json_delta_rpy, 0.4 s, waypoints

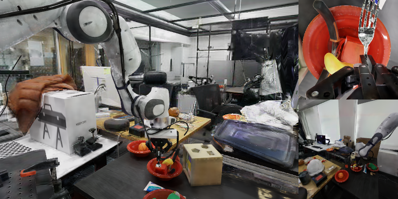R 651 69 95, -1 0 -100, -77 63 1, 8. Camera 160 -552 547, 56 80 -20, 82 -58 -1

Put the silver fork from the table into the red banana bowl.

{"arm": {"position": {"x": 1.4, "y": 1.6, "z": -21.5}, "rotation": {"roll": 0.1, "pitch": -0.3, "yaw": 0.0}, "grip": 0.00}}
